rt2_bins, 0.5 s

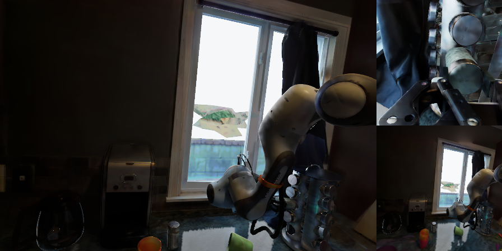R 490 -170 194, -18 -96 -20, -98 19 0, 45. Camera 47 586 563, 85 -52 -10, -51 -85 8

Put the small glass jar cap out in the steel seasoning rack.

0 126 120 122 114 131 128 240
